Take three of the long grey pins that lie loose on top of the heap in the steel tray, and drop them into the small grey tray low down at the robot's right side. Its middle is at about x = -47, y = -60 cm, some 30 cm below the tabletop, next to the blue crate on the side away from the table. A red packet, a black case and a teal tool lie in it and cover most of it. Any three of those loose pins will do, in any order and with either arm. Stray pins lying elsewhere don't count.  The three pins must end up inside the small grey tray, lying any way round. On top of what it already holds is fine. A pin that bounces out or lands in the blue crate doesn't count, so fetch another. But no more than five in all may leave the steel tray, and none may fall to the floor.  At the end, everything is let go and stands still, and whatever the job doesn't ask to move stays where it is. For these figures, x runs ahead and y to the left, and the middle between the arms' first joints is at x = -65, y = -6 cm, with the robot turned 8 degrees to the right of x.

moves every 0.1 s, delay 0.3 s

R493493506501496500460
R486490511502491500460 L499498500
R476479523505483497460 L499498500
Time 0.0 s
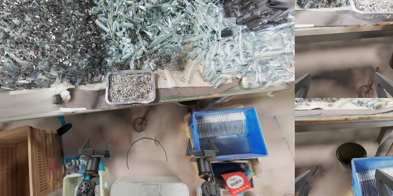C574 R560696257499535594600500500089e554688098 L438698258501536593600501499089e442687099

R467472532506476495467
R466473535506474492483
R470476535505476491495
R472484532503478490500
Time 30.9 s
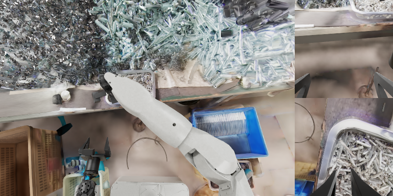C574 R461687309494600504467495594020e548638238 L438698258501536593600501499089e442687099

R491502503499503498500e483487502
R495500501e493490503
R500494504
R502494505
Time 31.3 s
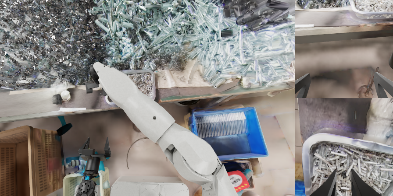C574 R455688315499600500477500597020e533632238 L438698258501536593600501499089e442687099

R501498502
R501499501
hold
hold
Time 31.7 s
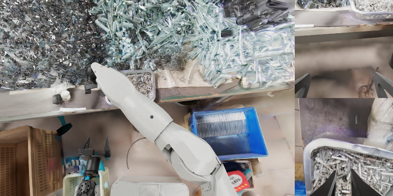C574 R454688315500600500477500597020e531630239 L438698258501536593600501499089e442687099

R499505503
R498508506
R498507505
R494505499
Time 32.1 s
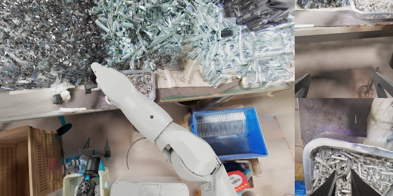C574 R454688315500600500478500598020e531630239 L438698258501536593600501499089e442687099

R493506498
R494505498
R496505498e497495501
R497505499e498495502
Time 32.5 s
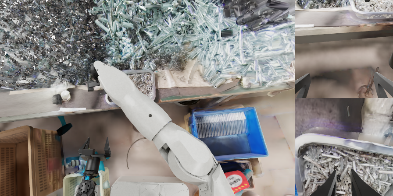C574 R455690318501600501480500598020e529630238 L438698258501536593600501499089e442687099

R499502501
R499501502
R498503499
R497504499
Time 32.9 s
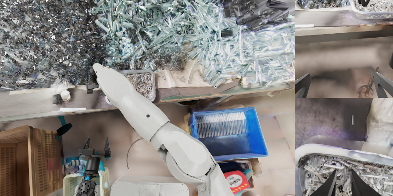C574 R454693317500600500479500598020e528629238 L438698258501536593600501499089e442687099

R497503500
R497502500
R497501499
R497501499
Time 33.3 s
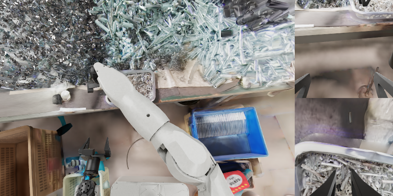C574 R454693317500600500479500598021e528629238 L438698258501536593600501499089e442687099

R497501499
R498501499
R498501499
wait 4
R499501500500500500479
R499502500500500500479
R499501500500500500492
hold
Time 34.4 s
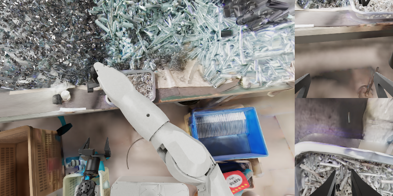C574 R454693318500600500479500598015e527629238 L438698258501536593600501499089e442687099

R502494499
R502488499
R507479497
R511472495
R513478501
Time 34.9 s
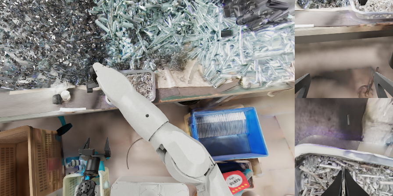C574 R453693317500600501478499598004e528629238 L438698258501536593600501499089e442687099

R511488505e510489506
R506495502e504492504
R504495501
R504495501
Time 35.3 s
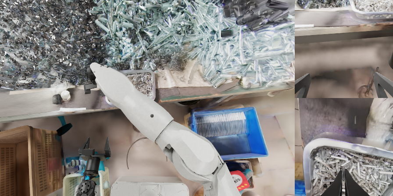C574 R454687315500600501477499597004e533628240 L438698258501536593600501499089e442687099

R504495501
R503497501
R503498502
R502498501
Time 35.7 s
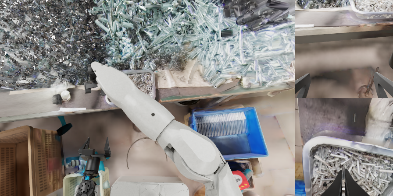C574 R454687315500600501477499597004e533626241 L438698258501536593600501499089e442687099

hold
hold
hold
hold
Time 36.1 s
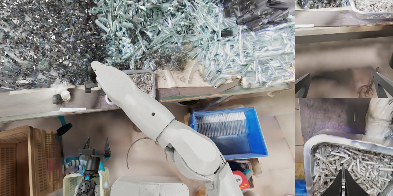C574 R455686315500600500478500597004e533626241 L438698258501536593600501499089e442687099

hold
R503500497501498501496
R507499494501496502496
R518500489502494503496
R524502485504492504496
R532504481504491505496
